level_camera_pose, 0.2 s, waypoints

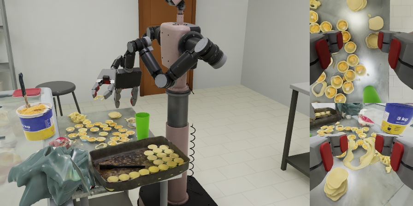R -364 690 2020, -24 41 -88, -96 3 28, 58. L -182 684 1850, -15 91 39, 95 2 32, 84. Base. Camera 845, 0 34 94, 100 0 0
R409672755476541412404503528058 L454671712485591539595502532084 B500500500

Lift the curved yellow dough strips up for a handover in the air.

R411673754478541411403503525057 L454671712485591539595502533086
